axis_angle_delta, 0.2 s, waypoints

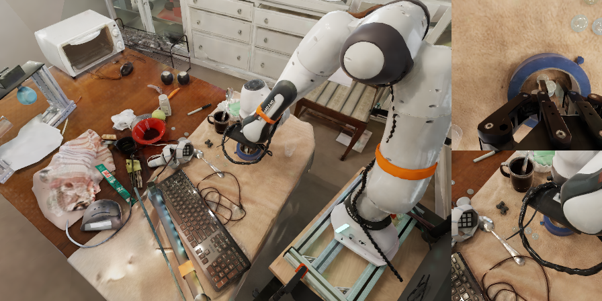R 474 50 24, -1 0 -100, 97 26 -1, 16. Camera 37 560 888, 45 -40 -80, -66 -75 0

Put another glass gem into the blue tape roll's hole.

position: -0.3 0.1 0.3; gripper: 0.0
